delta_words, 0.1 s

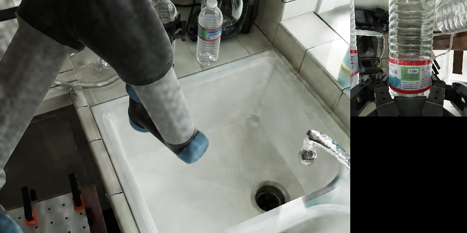R -28 674 865, 14 12 98, -99 1 14, 55. Camera 817, 0 79 62, 100 0 0

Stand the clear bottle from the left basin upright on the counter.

R down 3 away 1 tipaway 0 close 40
